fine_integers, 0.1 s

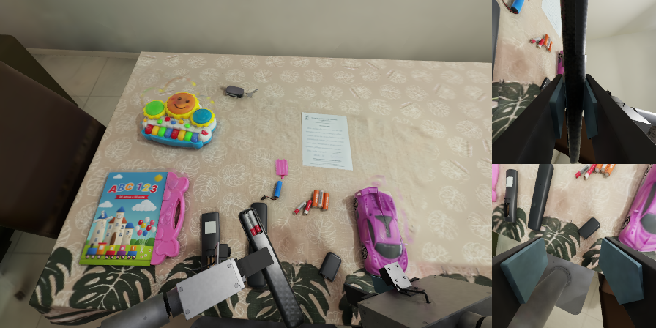R 373 -143 161, 24 28 -93, 26 -94 -22, 53. L 419 40 171, 44 -86 -25, 2 -27 96, 16. Camera 374 65 608, 48 1 -88, 2 -100 0
37300,-14323,16078,-28334,-3358,-4057,5319,41877,3961,17075,18137,3338,4031,1572

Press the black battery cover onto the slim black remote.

38748,-14193,12747,-29459,116,-3883,5389,41872,5798,17251,18107,3332,4080,0
